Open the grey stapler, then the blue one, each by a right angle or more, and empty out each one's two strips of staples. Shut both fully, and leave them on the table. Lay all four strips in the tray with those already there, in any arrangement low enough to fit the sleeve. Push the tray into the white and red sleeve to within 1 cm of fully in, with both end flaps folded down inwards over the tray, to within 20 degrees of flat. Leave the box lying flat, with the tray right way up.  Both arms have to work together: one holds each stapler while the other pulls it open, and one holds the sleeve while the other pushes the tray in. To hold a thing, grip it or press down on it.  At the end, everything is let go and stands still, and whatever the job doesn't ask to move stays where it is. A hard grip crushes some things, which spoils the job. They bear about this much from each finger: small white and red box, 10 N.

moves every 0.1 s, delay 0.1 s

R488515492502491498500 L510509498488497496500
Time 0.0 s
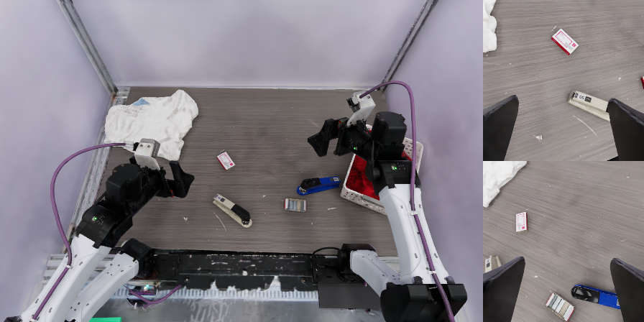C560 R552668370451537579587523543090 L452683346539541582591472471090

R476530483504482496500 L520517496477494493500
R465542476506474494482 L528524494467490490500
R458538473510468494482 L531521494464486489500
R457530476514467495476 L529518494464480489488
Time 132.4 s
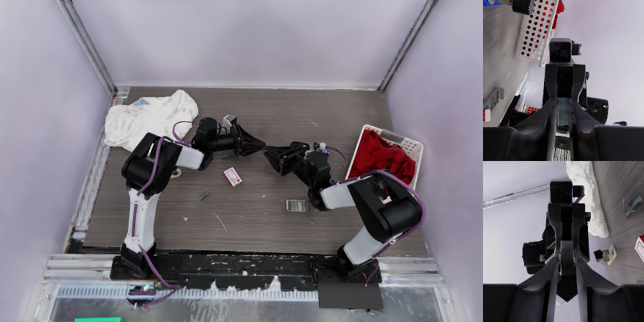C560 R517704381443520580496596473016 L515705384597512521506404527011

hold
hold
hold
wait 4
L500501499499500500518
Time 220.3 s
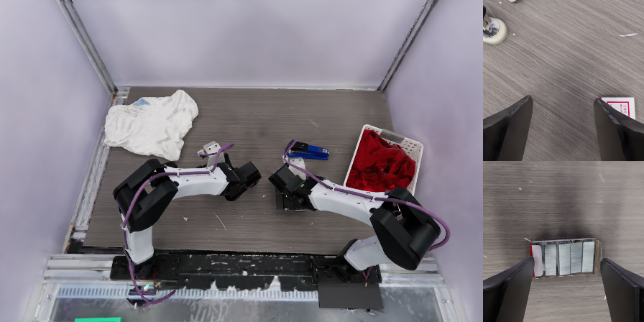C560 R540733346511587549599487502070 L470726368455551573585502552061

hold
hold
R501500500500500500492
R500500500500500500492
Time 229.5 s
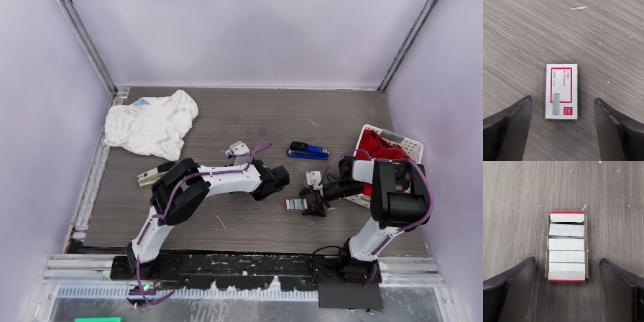C560 R546734344414551496496501600068 L490726368455552573585501552061

hold
R500499501500500500461 L499506499
R500499501500500501461 L499512498
R500499500500500501472 L498515497
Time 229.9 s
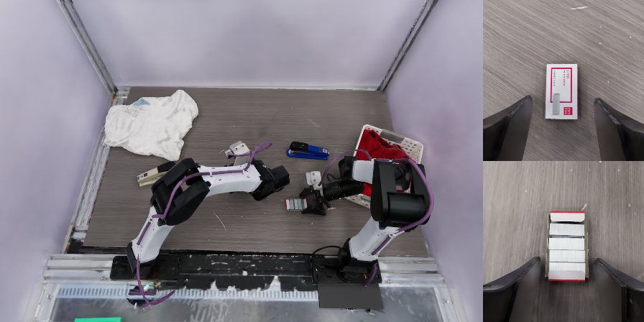C560 R546734344414551496496501600047 L490726368455552573585501552061

R500499501500500501493 L498518497
R500499500500500501493 L496518497
R500499500500500500493 L496517497
L496514498
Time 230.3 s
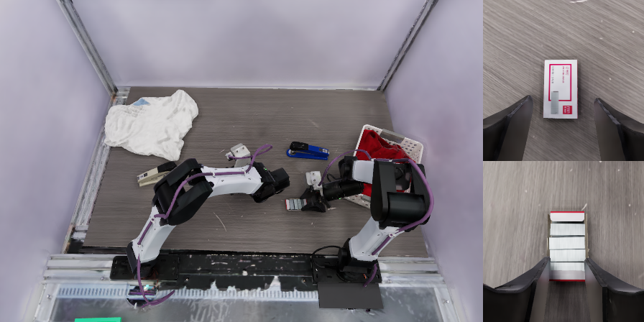C560 R546734344414551495496501600037 L490729368455552573585501552061

L497513498
L497514498
L496515498
L495514497
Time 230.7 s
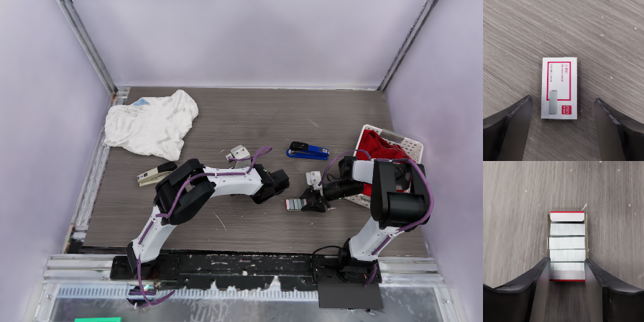C560 R546734344414551495496501600037 L491731368455552573585501552061

L496510498
L496507498
L496506498
L496506498
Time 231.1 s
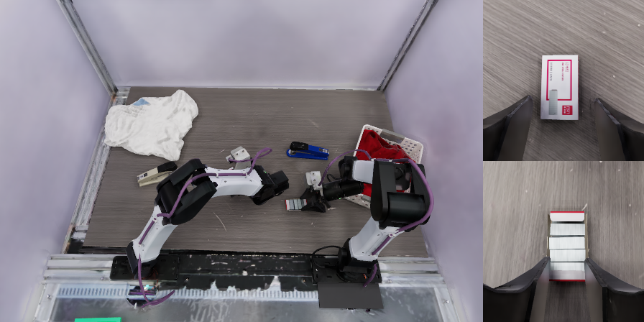C560 R546734344414551495496502600037 L490733368455552573585501552061

L496506498
L496505498
L498503499
hold
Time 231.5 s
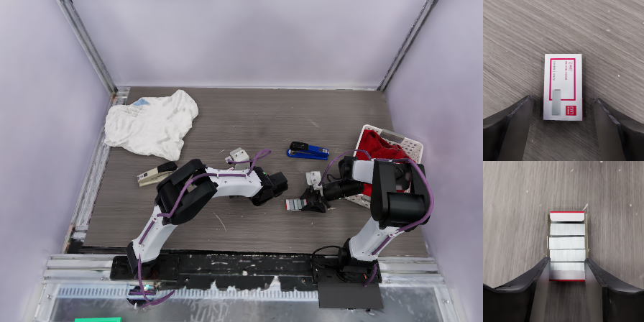C560 R546734344414551495496502600037 L490734368455551573585501552061

hold
hold
L499500500499500500495
L499500499499500500495
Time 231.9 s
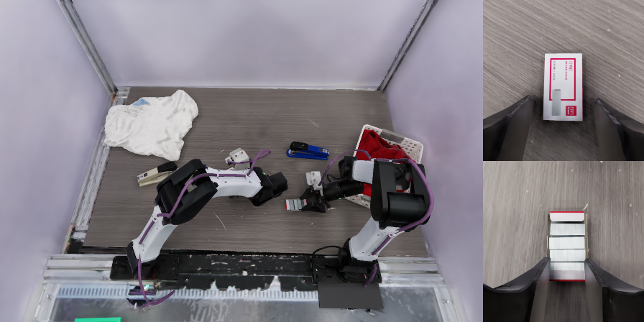C560 R546734344414551495496502600037 L490734368455551573585501552061

L499500499499500500495
L500500500499500500494
L500500500500500500495
L500500500500500500494
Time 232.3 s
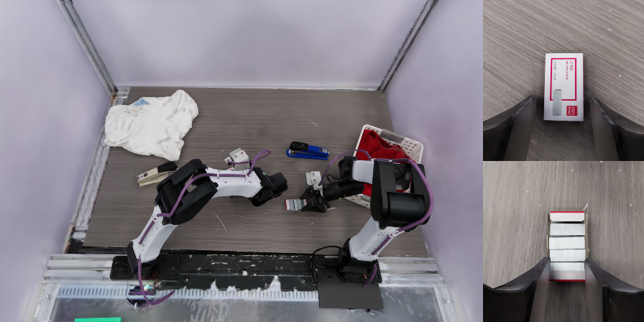C560 R546734344414551495496502600037 L489735368455551573585501552053

L500500500500500500494
L500500500500500500495
L500500500499500500494
hold
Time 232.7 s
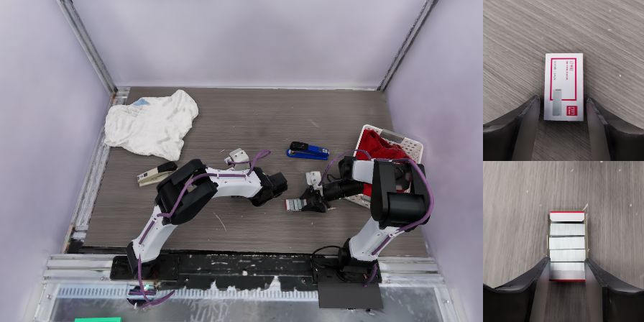C560 R546734344414551495496502600037 L489735368455551573585501552047

hold
hold
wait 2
L500500500500500500495
L500500500500500500495
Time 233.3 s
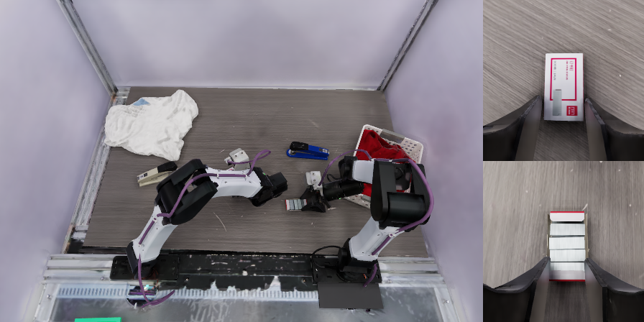C560 R546734344414551495496502600037 L489735368455551573585501552043

L500500500500500500494
hold
hold
hold
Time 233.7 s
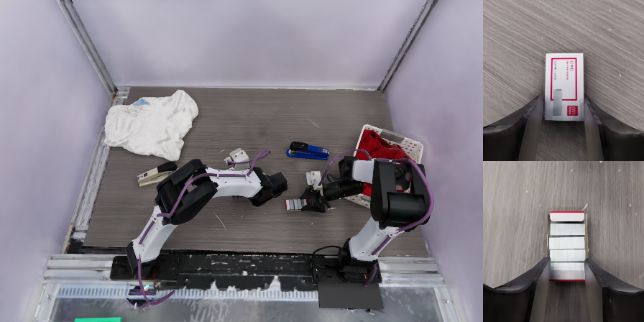C560 R546734344414551495496502600037 L489735368455551573585501552040

L500500500500500500507
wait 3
R501492501500500499490 L500491499500501500500
R502483501500500497490 L500483499500502500500
R507480500501500489490 L500483493500513500500
R511482497500500482490 L500482488500523500500
R515487493497501476490 L502482484500531498500
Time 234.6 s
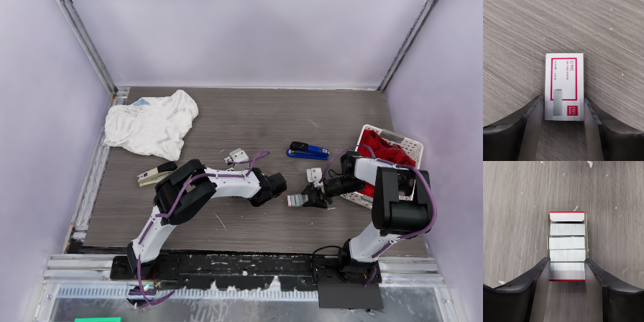C560 R547729346417556498495496600037 L487734366457551574587504549040

R518492493495502473490 L513483487502536495500
R521495493494503471490 L522485491502538493500
R522496494494503470490 L524488492502539493500
R523495494495504469490 L526487493503539493500
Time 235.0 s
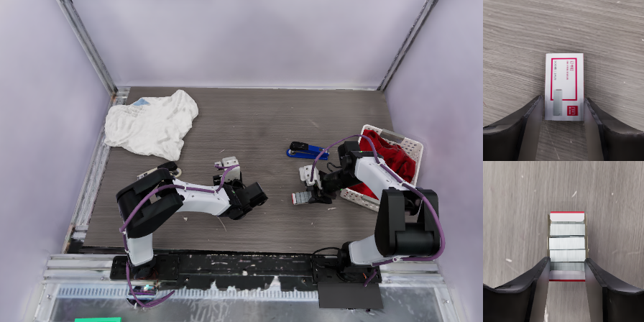C560 R550724346432573499493495600037 L482733359479554582598508520040

R524494495496504469490 L526485493503540493500
R521497495497504476490 L525483492503540492500
R516501496497504484490 L524482491503541492500
R512504496497504491490 L523482489503541492500
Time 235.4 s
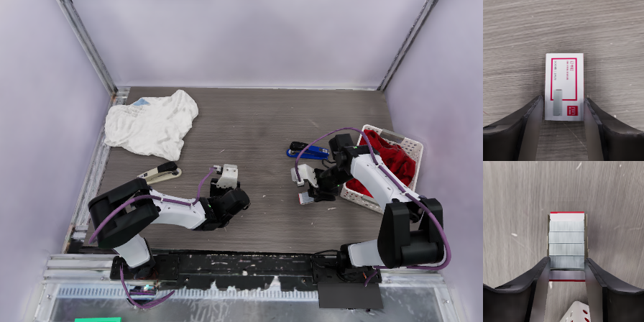C560 R554721346452588498493498600037 L482734354508556582599507485040

R508504498497503494490 L523482488504542492500
R491506502496498502490 L523482486504542492500
R477508507495493508490 L523482484504543492500
R463510511494489513490 L522482482504543492500
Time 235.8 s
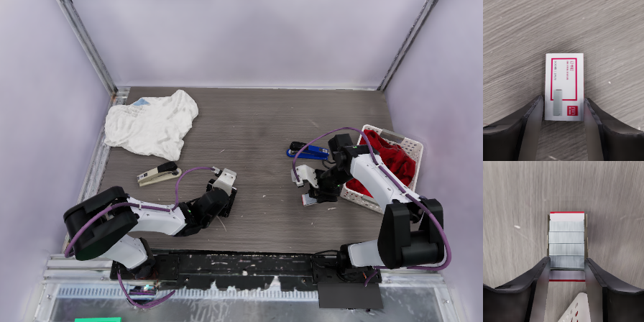C560 R555721345456590497494500600037 L482734350536558573588504453040

R455511512494486517490 L521482480504544492500
R451509513495485520490 L523485481504542492500
R450508515496485522490 L525487483504540492500
R449507515496485523490 L529492488505531492500
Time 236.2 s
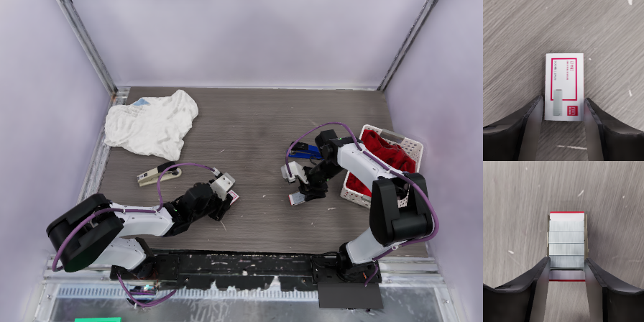C560 R545725348447583484482507598037 L483733346558559556569501427040

R448508514496484524490 L530495493505523492500
R448507513496484524490 L525494496505515493500
R448506512496484524490 L520490499504510493500
R449506510495485524490 L515488498503508493500
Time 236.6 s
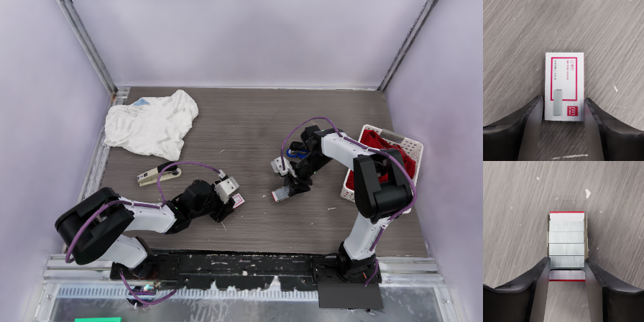C560 R532728354437572472466507594037 L486735344568557546556501417041

R450505507493485524490 L514488499503507494500
R461507502493488520490 L514488499503507494500
R471509498494491516490 L513488500503506494500
R483505493495495511490 L512489501503505494500
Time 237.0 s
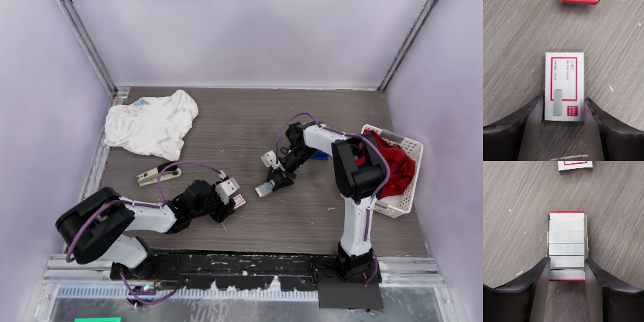C560 R519731359430560461453502588037 L487735344570557544553500415041

R490501493496498508490 L510489503503503495500
R492499494496499506490 L507491504503501496500
R494500494496500505490 L504493504503500498500
R494500494496500505490 L502496503
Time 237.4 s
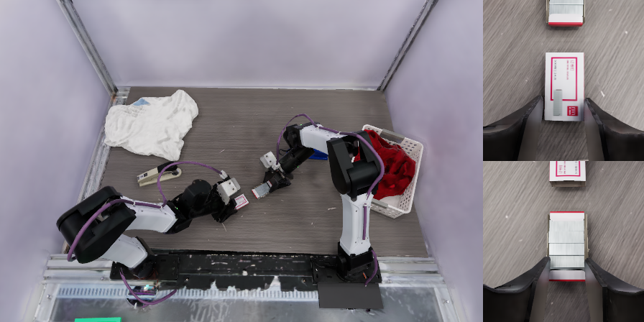C560 R517732358429556458450501587037 L490733343574553542550499413041

R495500494496500504490 L501498502
R496501495496500503490
R498502495496500502490
R499502497
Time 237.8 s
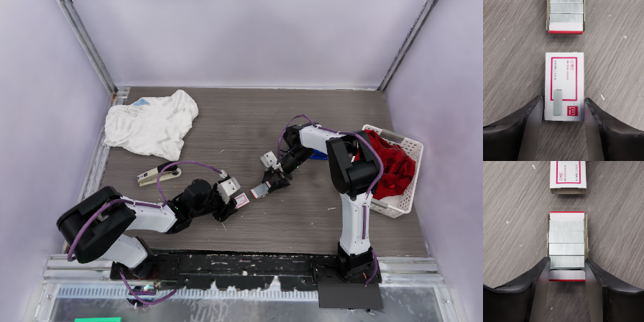C560 R516732357427553457450501587037 L490732344574552542550500413041

hold
hold
hold
hold
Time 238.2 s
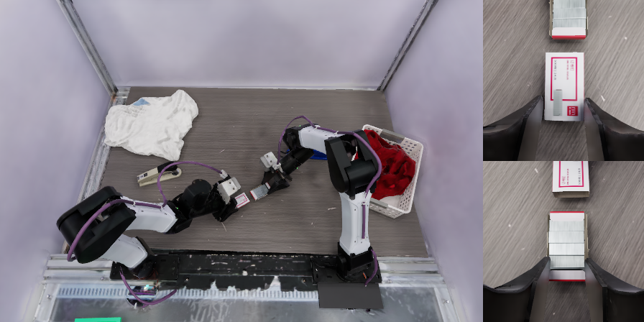C560 R516732357426551456450502586037 L490732344574552543550500413041

hold
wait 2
R497498500501503499490
R494497499501505498490
R492496498502507498490
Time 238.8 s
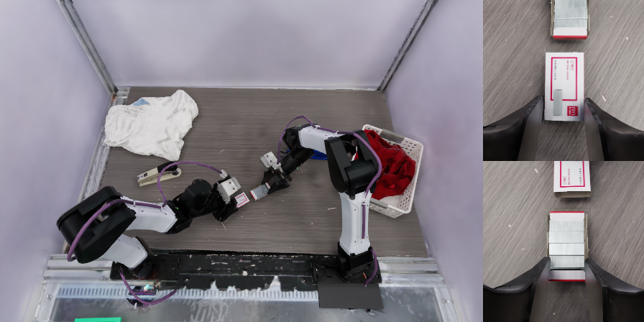C560 R516732357426551456450503587037 L490732344574552543550501414041

R491493498503508498490
R491490501504509499490
R490489504505510499490
R492492504504508499490
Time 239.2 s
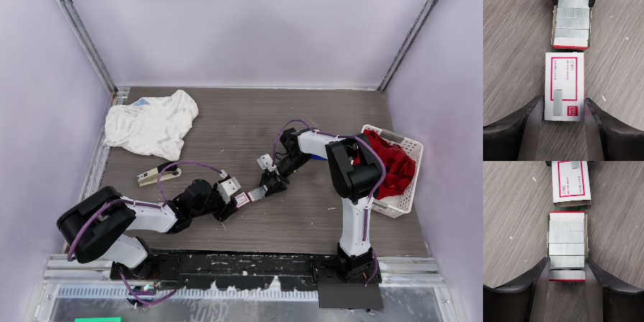C560 R513732354425553460456505589037 L490732344574552543550501414041

R494494504503506499490
R497496506503504500490
R500497504503503500490
R501497503503502500490
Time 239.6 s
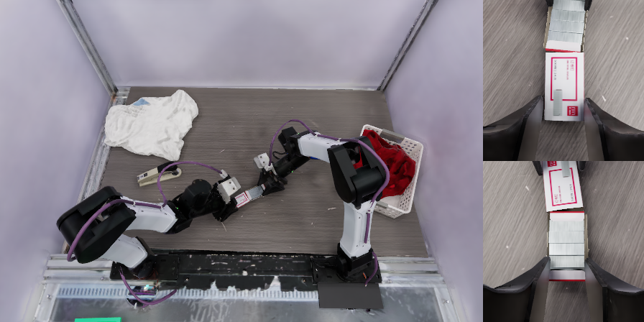C560 R511731355424553464460504591037 L490732344574552543550501414041

R501497502503502500490
R501497502503501500490
R501497503503501500490
R501499503
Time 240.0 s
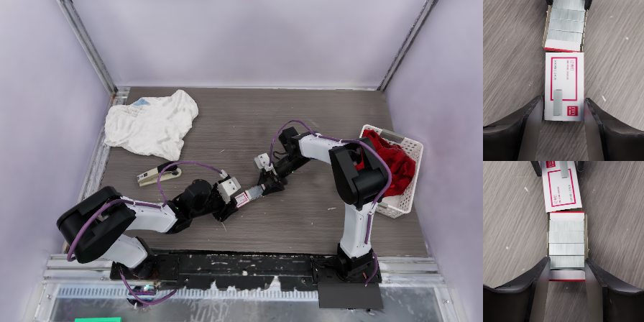C560 R511730355423554466461503592037 L490732344574552543550501414041

R501502501
R502502500
R502502500
hold
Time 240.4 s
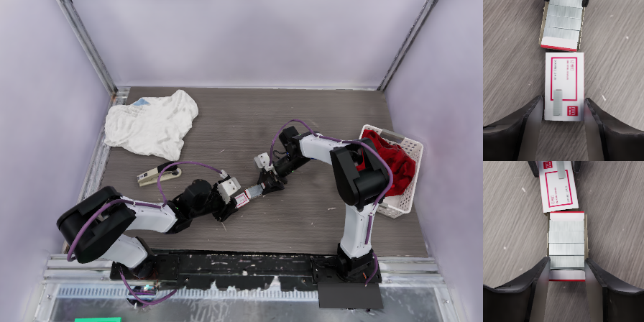C560 R511730356423554467461502592037 L490732344573552543550500414041

hold
R499501499
R497501498
R496501497
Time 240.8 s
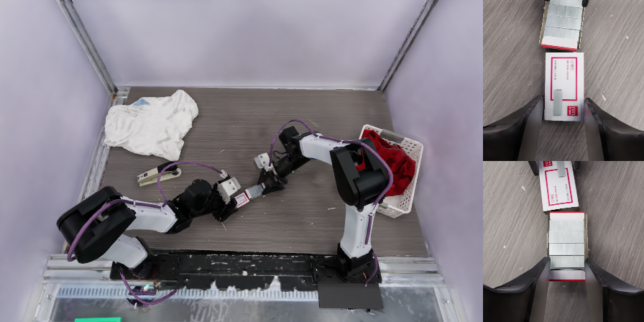C560 R512730356423554467461502592037 L490732344573552543550500414041

R494501496
R494500496
R495499498
R496498499
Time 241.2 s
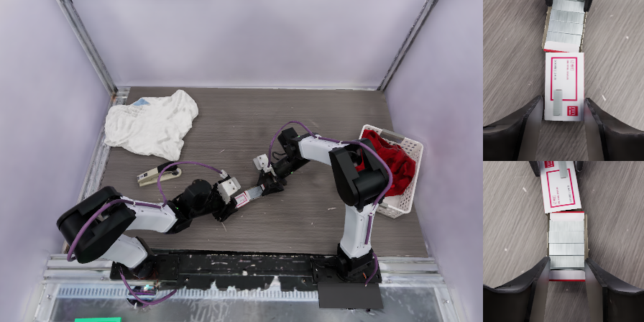C560 R511731355423555466462503592037 L490732344573552543550500414041

R497498500
R497499499
R497499499
R498499499
